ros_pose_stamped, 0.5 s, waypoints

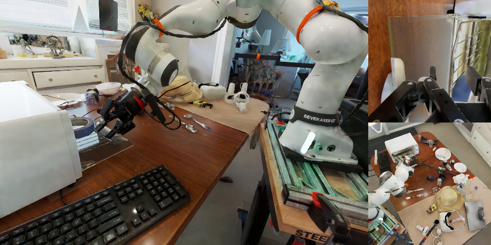R 621 251 74, 32 77 -55, 20 51 83, 45. Camera 248 651 356, 25 -87 -42, -95 -31 8
pose: {position: {x: 0.6211, y: 0.2506, z: 0.0736}, orientation: {x: 0.167, y: 0.865, z: 0.464, w: 0.093}}
gripper: {position: 0.0450}

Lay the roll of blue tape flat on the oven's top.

pose: {position: {x: 0.6347, y: 0.2279, z: 0.1113}, orientation: {x: 0.117, y: 0.919, z: 0.355, w: 0.126}}
gripper: {position: 0.0446}
